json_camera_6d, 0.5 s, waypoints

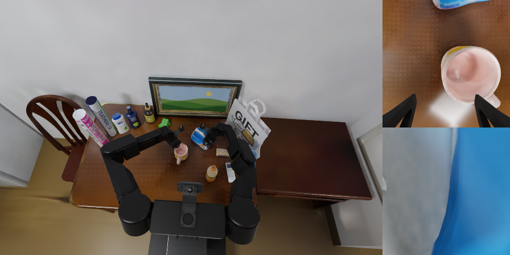R 112 91 1432, -39 48 79, 47 -63 62, 79. L -108 99 1333, 23 41 88, 58 67 -46, 69. Camera 1350, 1 -50 -87
{"right": {"position": [0.112, 0.091, 1.432], "rotation": [-0.796, -0.605, -0.021, 0.465, -0.633, 0.618], "gripper": 0.079}, "left": {"position": [-0.108, 0.099, 1.333], "rotation": [0.778, -0.623, 0.084, 0.585, 0.667, -0.461], "gripper": 0.069}}

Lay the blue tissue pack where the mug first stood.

{"right": {"position": [0.112, 0.081, 1.416], "rotation": [-0.786, -0.617, -0.036, 0.467, -0.631, 0.619], "gripper": 0.039}, "left": {"position": [-0.109, 0.099, 1.333], "rotation": [0.776, -0.625, 0.086, 0.587, 0.665, -0.461], "gripper": 0.070}}
